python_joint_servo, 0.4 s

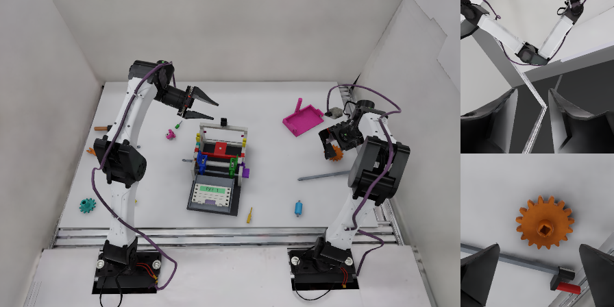R joints -20 112 85 -48 -15 -43, 385 -424 61, 31 16 -94, 43 -90 -1, 93. L joints -15 131 144 -95 68 -66, 362 33 322, -19 -91 -37, 79 -37 50, 39. Camera -170 -14 946, 53 -1 -85, -1 -100 0
right.servo_j([-0.357, 1.963, 1.483, -0.843, -0.256, -0.756])
right.gripper.move(0.093)
left.servo_j([-0.270, 2.286, 2.505, -1.650, 1.189, -1.155])
left.gripper.move(0.039)

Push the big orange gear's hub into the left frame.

right.servo_j([-0.360, 1.968, 1.523, -0.868, -0.231, -0.733])
right.gripper.move(0.094)
